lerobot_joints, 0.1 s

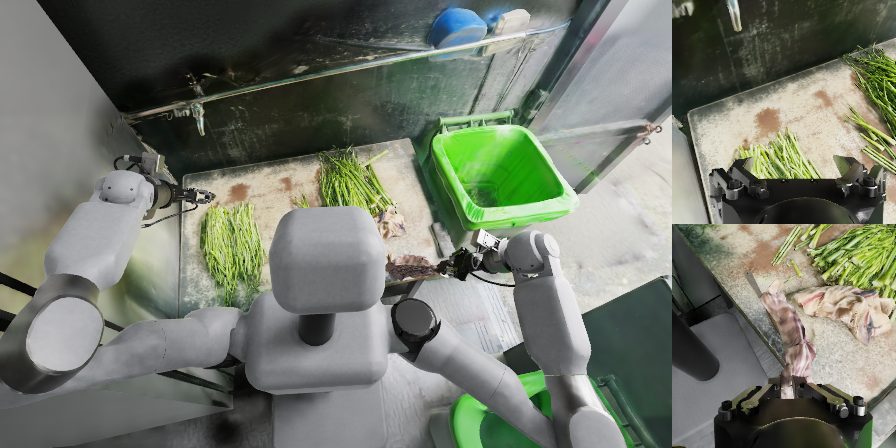R joints -163 42 141 128 45 -23 -81, 199 -347 213, 22 45 -87, 89 -46 -1, 12. L joints 46 66 -10 -118 -133 32 23, 422 330 336, 55 -16 -82, -26 -97 1, 88. Camera -153 -36 1149, 49 -2 -87, -5 -100 0
{"right_j1.pos": -162.6, "right_j2.pos": 42.4, "right_j3.pos": 140.6, "right_j4.pos": 127.5, "right_j5.pos": 44.5, "right_j6.pos": -22.8, "right_j7.pos": -80.9, "right_grip.pos": 13, "left_j1.pos": 46.5, "left_j2.pos": 66.3, "left_j3.pos": -10.2, "left_j4.pos": -118.3, "left_j5.pos": -133.1, "left_j6.pos": 31.6, "left_j7.pos": 23.1, "left_grip.pos": 100}

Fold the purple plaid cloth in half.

{"right_j1.pos": -162.1, "right_j2.pos": 32.8, "right_j3.pos": 140.5, "right_j4.pos": 121.6, "right_j5.pos": 40.8, "right_j6.pos": -18.4, "right_j7.pos": -85.8, "right_grip.pos": 0, "left_j1.pos": 46.5, "left_j2.pos": 66.3, "left_j3.pos": -10.2, "left_j4.pos": -118.3, "left_j5.pos": -133.1, "left_j6.pos": 31.6, "left_j7.pos": 23.1, "left_grip.pos": 100}
